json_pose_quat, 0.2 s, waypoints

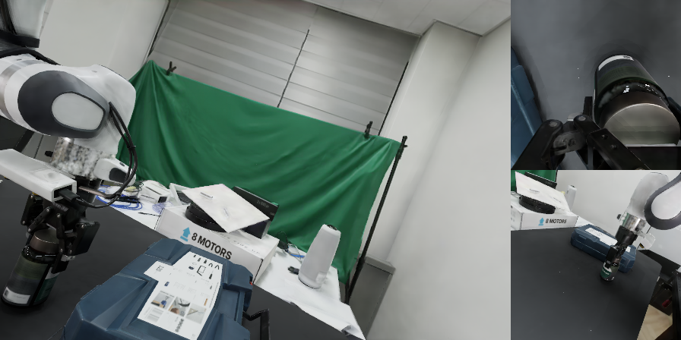R 453 9 79, -2 0 -100, 4 100 0, 65. Camera 94 -361 375, 98 21 -3, 20 -91 37
{"arm": {"position": [0.453, 0.009, 0.079], "rotation": [0.011, -0.020, -1.000, 0.001], "gripper": 0.065}}

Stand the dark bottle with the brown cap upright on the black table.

{"arm": {"position": [0.469, 0.009, 0.070], "rotation": [0.000, -0.024, -1.000, -0.002], "gripper": 0.024}}
